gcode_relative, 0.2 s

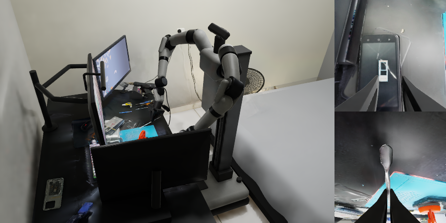R 361 -103 35, 43 18 -88, -34 94 3, 3. L 446 340 67, 67 -1 -74, -1 -100 -1, 29. Camera 765 1258 1070, -29 -77 -56, -94 35 0

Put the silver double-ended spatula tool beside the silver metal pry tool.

T1 G91 G1 X-4.2 Y-72.3 Z3.6 A-0.6 B-0.8 C-8.3 S0.0
T2 G91 G1 X0.0 Y0.0 Z0.0 A0.0 B0.0 C0.0 S29.5
